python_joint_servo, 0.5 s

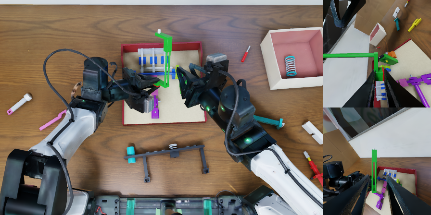R joints 33 65 41 13 -1 23, 336 -38 283, 83 53 -20, 43 -82 -37, 37. L joints -12 88 44 14 54 81, 344 41 181, 33 -89 -30, -61 4 -79, 18. Camera 24 27 900, 32 0 -95, 0 -100 0
right.servo_j([0.571, 1.134, 0.713, 0.229, -0.014, 0.409])
right.gripper.move(0.037)
left.servo_j([-0.217, 1.542, 0.765, 0.250, 0.951, 1.420])
left.gripper.move(0.018)

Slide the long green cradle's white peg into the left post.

right.servo_j([0.570, 1.163, 0.744, 0.254, -0.032, 0.405])
right.gripper.move(0.038)
left.servo_j([-0.257, 1.575, 0.750, 0.324, 1.014, 1.485])
left.gripper.move(0.000)
